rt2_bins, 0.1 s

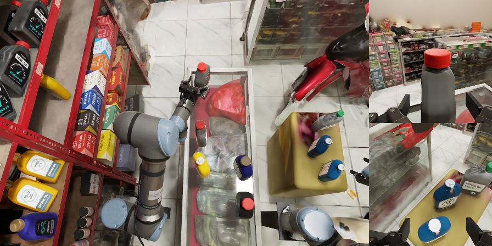R 256 -672 54, 49 41 -77, 64 -77 -1, 88. L 662 63 144, 92 -31 -24, -32 -95 0, 88. Camera 20 2 1246, 34 11 -93, 5 -99 -10

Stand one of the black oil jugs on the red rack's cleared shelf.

0 128 128 128 128 128 128 0 129 128 127 128 128 128 1
